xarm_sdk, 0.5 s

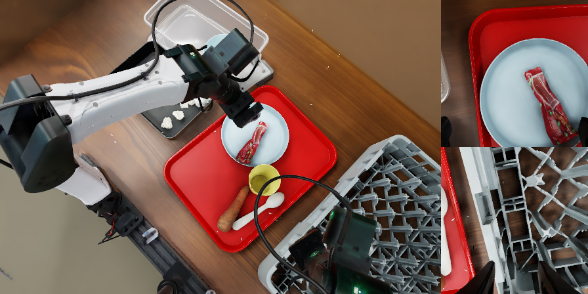R 238 -171 151, 16 -3 -99, -23 -97 0, 33. L 395 161 140, 43 -23 -88, -23 -96 14, 94. Camera 142 4 772, 20 18 -96, 70 -72 1
right.set_servo_cartesian([237.7, -170.6, 151.1, -179.8, -9.6, -13.2])
right.set_gripper_position(297)
left.set_servo_cartesian([395.2, 160.7, 140.3, 171.0, -27.6, -9.0])
left.set_gripper_position(842)

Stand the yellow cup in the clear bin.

right.set_servo_cartesian([237.6, -170.5, 151.2, -179.8, -9.5, -13.2])
right.set_gripper_position(298)
left.set_servo_cartesian([356.6, 91.2, 148.0, 176.0, -28.6, -12.5])
left.set_gripper_position(848)
